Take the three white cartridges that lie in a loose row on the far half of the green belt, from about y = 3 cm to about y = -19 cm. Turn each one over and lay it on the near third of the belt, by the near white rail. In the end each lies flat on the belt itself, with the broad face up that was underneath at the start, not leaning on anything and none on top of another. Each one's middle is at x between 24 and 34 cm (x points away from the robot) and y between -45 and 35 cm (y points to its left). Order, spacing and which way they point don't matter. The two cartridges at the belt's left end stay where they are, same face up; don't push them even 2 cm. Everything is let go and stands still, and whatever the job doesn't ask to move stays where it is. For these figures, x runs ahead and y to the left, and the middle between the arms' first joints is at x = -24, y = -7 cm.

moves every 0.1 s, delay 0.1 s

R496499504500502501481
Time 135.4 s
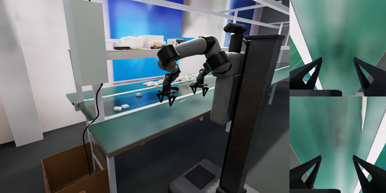C519 R616602558502600497442504581089e689513548 L539600503499600499563499422089e528512428

R493501508500504502481
R482500516500510507491
R476502520499515510500
R469502521499519513500e490516509
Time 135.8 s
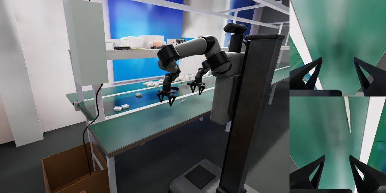C519 R610600564494600499449498586069e688515550 L539600503499600499563499422089e528512428

R465503519498521515500e488521510
R462501519499523516500
R461502518499524517500
R464508510497523516500
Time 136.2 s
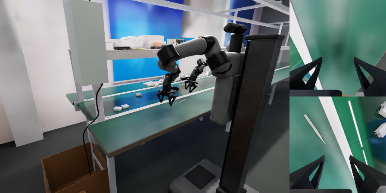C519 R592596576467594507485487598069e684527554 L539600503499600499563499422089e528512428

R464508509497523516500
R461506509498523516500
R459506509497522517500
R456506508497521517500e471553490
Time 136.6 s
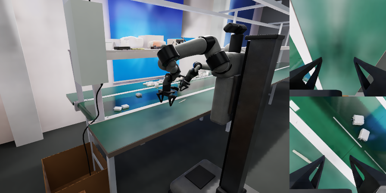C519 R578596582451585520517487598069e677545553 L539600503499600499563499422089e528512428

R453504510498522517500
R449502510497519515500
R447506507495519515500e430567453
R450505505496509509500
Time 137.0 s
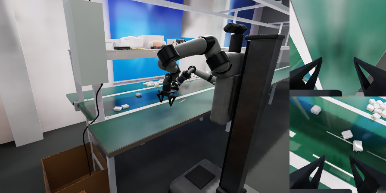C519 R560595589441572536547494588069e660570544 L539600503499600499563499422089e528512428

R457499511498502503500
R470496512e468493501
R477494505e475500495
R489501497
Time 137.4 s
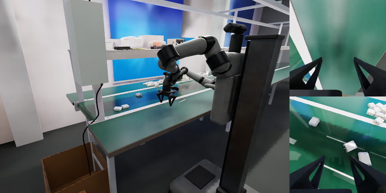C519 R544593594439569538552498586069e643574540 L539600503499600499563499422089e528512428

R498505498
R501505499
R501505498
R501505498
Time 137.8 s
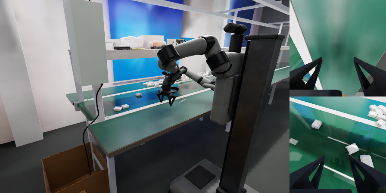C519 R544594594439569538552498586069e641574539 L539600503499600499563499422089e528512428

R500504498
R500503499
R500503499
hold
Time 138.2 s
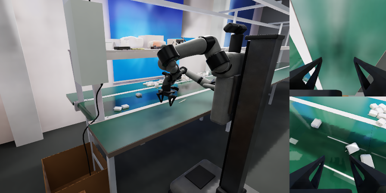C519 R544595594439570538552499586069e641574539 L539600503499600499563499422089e528512428

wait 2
R505499504500500500493
R510498508500500500493
R523501521
R531502529500499500500e524498508
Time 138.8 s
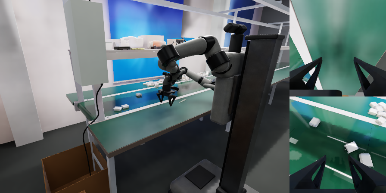C519 R547596596440571537551499586062e644574540 L539600503499600499563499422089e528512428

R539507537e532495510
R542510539502498500500
R538513534
R533511529
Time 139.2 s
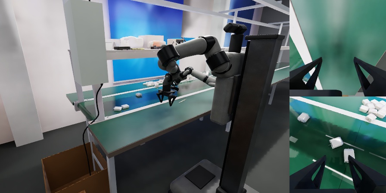C519 R561599610439571536549498587062e654571544 L539600503499600499563499422089e528512428

R518504518
R511501512
R504499505
R502497503
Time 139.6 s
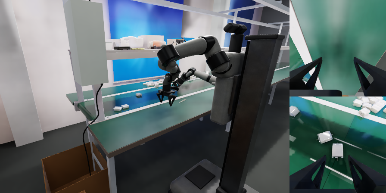C519 R569602616440571536549498587062e660569546 L539600503499600499563499422089e528512428

R500496502
R499496502
R499496501
R499496501
R500497501
R500498501
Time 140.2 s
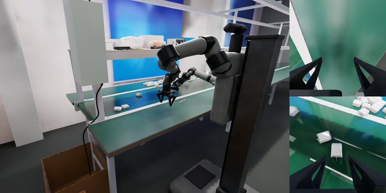C519 R569602617439571536549498587062e661569546 L539600503499600499563499422089e528512428

hold
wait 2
R497504501
R494508502
R490514503
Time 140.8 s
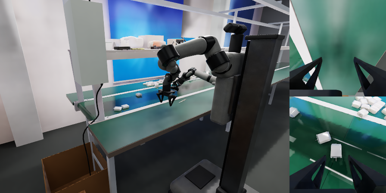C519 R569603618439570536550499587062e660569546 L539600503499600499563499422089e528512428

R485517503
R487517502
R491513502
R494508501
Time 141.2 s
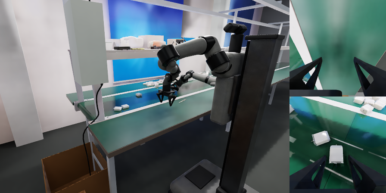C519 R565609619439570536550499587062e657569546 L539600503499600499563499422089e528512428

R495506500
R496503499
R498501499
R498500499
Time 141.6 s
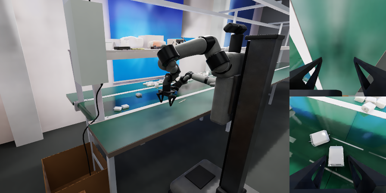C519 R565611619439570536550499587062e656569546 L539600503499600499563499422089e528512428

R498500499
R498500499
R498500499
R498500499
hold
